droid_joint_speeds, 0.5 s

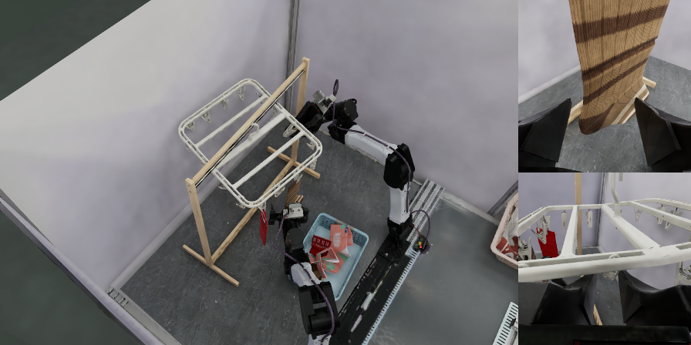R joints -9 108 98 54 -72 34, 470 -208 436, 36 91 22, 91 -39 13, 29. L joints -42 103 55 53 4 1, 386 -63 219, 69 -72 9, -72 -69 -2, 86. Camera 0 612 1563, 33 -45 -83, -80 -59 0

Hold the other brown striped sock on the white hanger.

[0.00, 0.00, 0.00, 0.00, 0.00, 0.00, 0.69, -0.07, -0.08, -0.10, 0.02, -0.06, 0.02, 0.39]
